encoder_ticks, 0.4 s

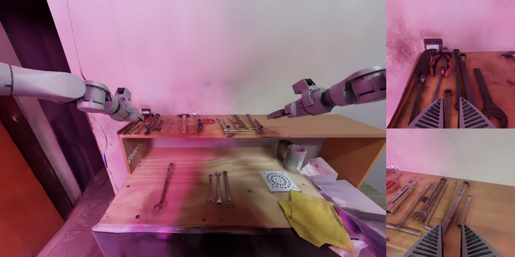R joints -6 -65 -4 -102 82 -77 -8, 701 -358 375, 81 22 -55, 26 -96 -1, 27. L joints -97 59 155 -109 -127 10 29, 746 312 346, 84 -2 -54, -2 -100 -1, 21. Base. Camera 48 18 611, 91 1 -41, 1 -100 -1
1976,1311,1998,890,2986,1177,1962,27,950,2720,3806,803,605,2161,2377,21,0,0,2048

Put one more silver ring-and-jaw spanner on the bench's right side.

1976,1311,1998,890,2986,1177,1962,27,959,2728,3807,811,619,2157,2369,22,0,0,2048
